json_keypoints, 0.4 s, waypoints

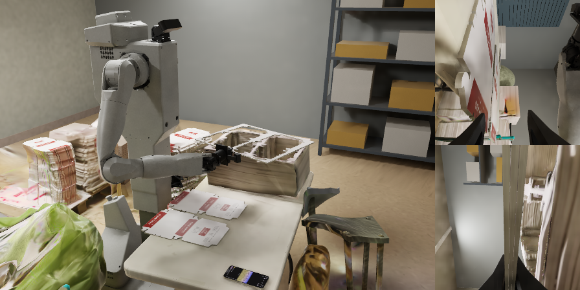R 420 97 279, 22 97 1, 3 1 -100, 6. L 134 90 47, 84 -55 1, -1 1 100, 40. Camera 1015 -1711 997, -33 88 -34, 94 35 0
{"right": {"points": [393.1, -19.9, 277.6, 419.6, 97.0, 292.4, 420.3, 97.2, 266.2]}, "left": {"points": [34.0, 155.7, 45.2, 134.1, 90.1, 76.6, 134.5, 89.4, 16.8]}}

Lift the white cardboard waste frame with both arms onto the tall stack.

{"right": {"points": [473.5, 67.5, 278.7, 465.4, 187.2, 289.0, 465.6, 187.3, 269.0]}, "left": {"points": [34.3, 157.0, 43.3, 134.3, 91.3, 74.5, 134.7, 90.7, 14.3]}}
